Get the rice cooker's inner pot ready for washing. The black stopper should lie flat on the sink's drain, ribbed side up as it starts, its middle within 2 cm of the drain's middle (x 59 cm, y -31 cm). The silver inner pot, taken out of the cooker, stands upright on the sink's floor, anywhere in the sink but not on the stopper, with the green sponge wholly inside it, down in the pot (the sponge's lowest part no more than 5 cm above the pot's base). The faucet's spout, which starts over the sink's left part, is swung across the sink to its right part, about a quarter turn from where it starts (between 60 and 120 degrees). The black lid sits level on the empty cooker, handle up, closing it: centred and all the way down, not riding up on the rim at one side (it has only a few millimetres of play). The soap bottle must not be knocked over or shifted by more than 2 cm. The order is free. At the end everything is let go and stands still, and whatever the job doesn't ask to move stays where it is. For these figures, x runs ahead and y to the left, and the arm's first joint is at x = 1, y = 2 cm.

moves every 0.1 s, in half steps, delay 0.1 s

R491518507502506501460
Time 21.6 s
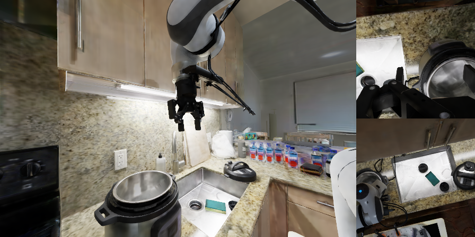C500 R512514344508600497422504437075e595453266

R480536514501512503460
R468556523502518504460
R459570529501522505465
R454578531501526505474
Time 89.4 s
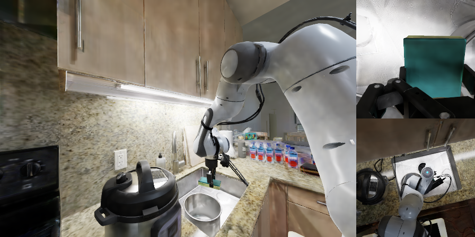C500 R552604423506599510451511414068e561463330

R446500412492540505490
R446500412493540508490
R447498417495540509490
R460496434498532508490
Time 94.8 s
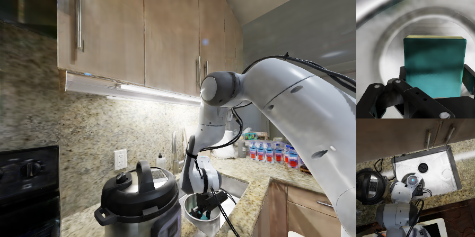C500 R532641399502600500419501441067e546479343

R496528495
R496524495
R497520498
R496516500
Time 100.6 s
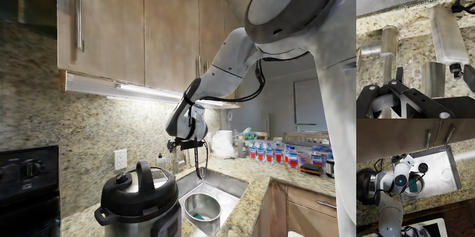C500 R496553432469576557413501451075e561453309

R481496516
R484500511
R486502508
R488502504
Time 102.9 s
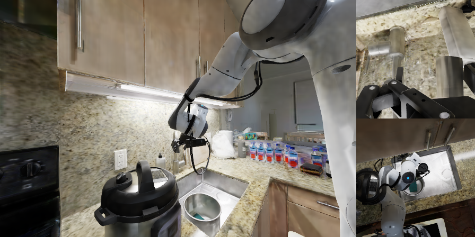C500 R503554438467578553414499448075e562454312

R591486527508472502500
R587484533510470503500
R582486538510470503500
R578488544509472505500
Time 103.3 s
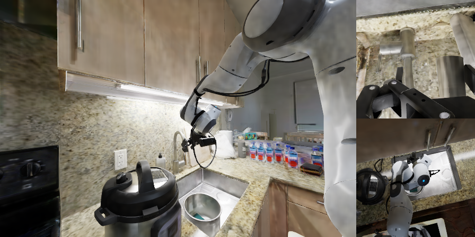C500 R517554443460577549422499438075e566453313

R576490552509472505500
R569494564509474505500
R564498573509474505500
R556502582509474505500
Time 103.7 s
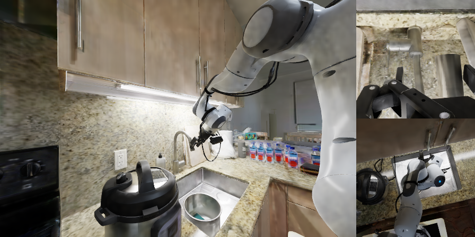C500 R529552449452575545431499427075e569454316

R552504589509474505500
R545504597509474505500
R542504602507472504500
R534504607507472504500
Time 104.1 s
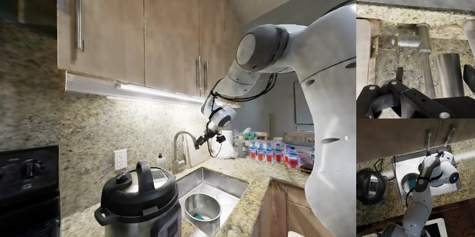C500 R537552459444573539441498419075e571458325

R529504608508472502500
R518506587508480502500
R512506582508482502500
R505504573506482501500
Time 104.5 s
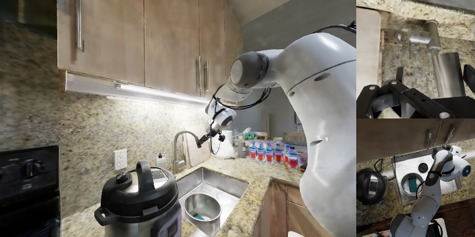C500 R541552470439572534450498413075e572465337

R506500569506482501500
R504498556506488501500
R504498551505490503500
R504498544505490503500
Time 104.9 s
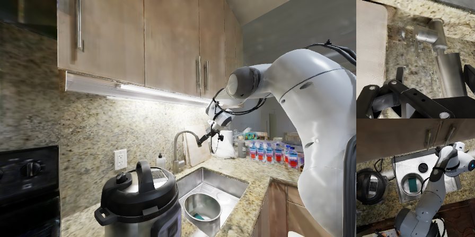C500 R542553478437572530456498410075e573472344

R503498541505490503500
R504496540505492503500
R503496537505492503500
R503496530505494503500
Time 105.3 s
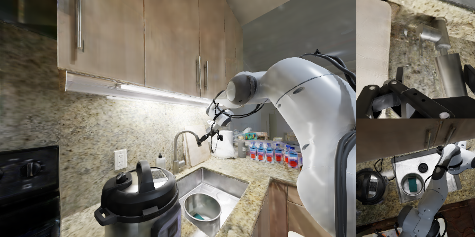C500 R542553481435571528459498409075e574476348

R501496529505494503500
R503496530505494503500
R502496527505494503500
R502496524505496503500
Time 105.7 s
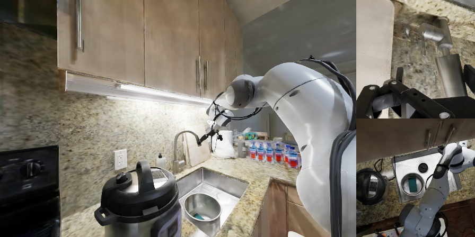C500 R542553484435571527461499408075e575479351

R500496519
R501494514
R500494512
R501492510
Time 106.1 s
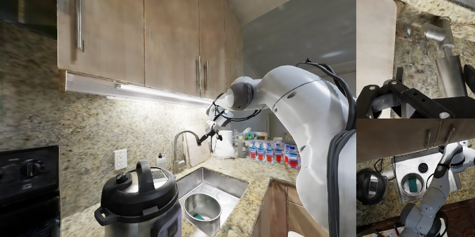C500 R543553485434571526462499408075e575481352

R501494510
R500494507
R500496504
hold
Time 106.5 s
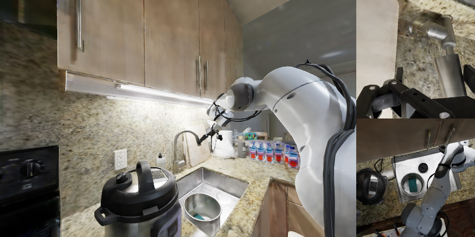C500 R543553487434570527462500407075e576481353

hold
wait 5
R505502484
R510502468
R534502455
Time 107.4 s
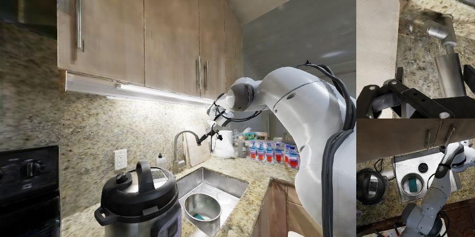C500 R543553487433570527463501407075e576481353

R557498443
R577490434
R580484429
R560484435
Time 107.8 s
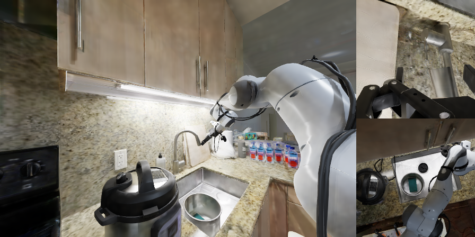C500 R550554483434570527463501407075e578479351

R547484437
R534486439
R529488443
R527488446
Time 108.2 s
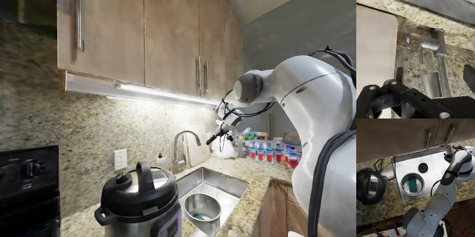C500 R558553477434570527463501407075e581474347

R523488453
R520488458
R516490461
R515490463
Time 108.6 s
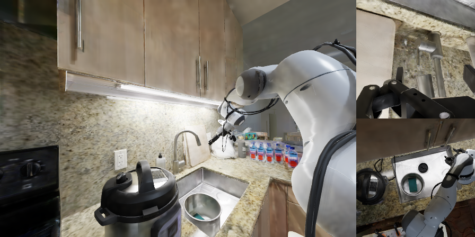C500 R561552474434570527463501407075e582472344

R515490463
R518490462
R516490465
R511492469
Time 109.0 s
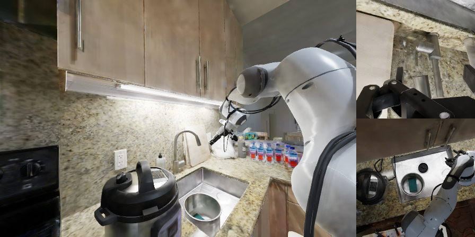C500 R563552472434570527463501407075e582470343

R507492472
R504492474
R503492476
R503492479
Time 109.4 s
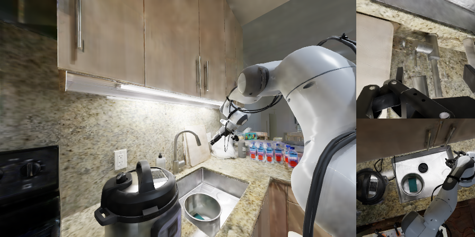C500 R564551470433570527463501407075e582469342

R502494480
R501494487
R497498493
R496500500
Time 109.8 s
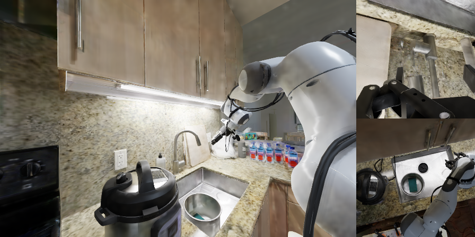C500 R565550468433570527463500407075e582468340

R496502502
R499504506
R501502505
R503502507
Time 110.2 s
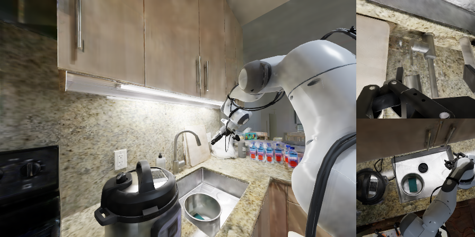C500 R564550467433569527463500407075e582467339

R503502507
R501502505
R500502507
R500502507
R500502507
R500502507
R500502507
R500502507
R500502507
R501502505
R501502505
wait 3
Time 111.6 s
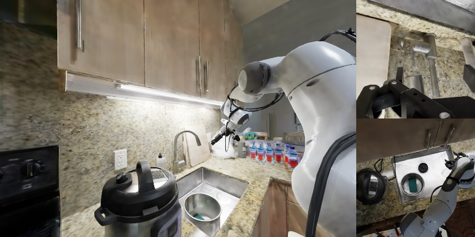C500 R565551468433569527463500407075e582468340

done
